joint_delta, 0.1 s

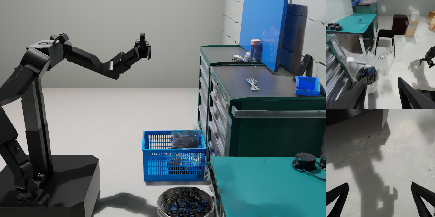R joints 30 55 13 -61 24 35 -27, 158 -520 -459, 11 33 -94, 95 -31 0, 99. L joints 62 -16 -27 73 82 -45 -71, 639 18 123, 11 -94 -31, -99 -12 0, 48. Torso joints 159. Base. Camera 740 -1857 509, 0 94 -34, 100 0 0

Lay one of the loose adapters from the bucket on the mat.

L500500500500500500500499 B509496506
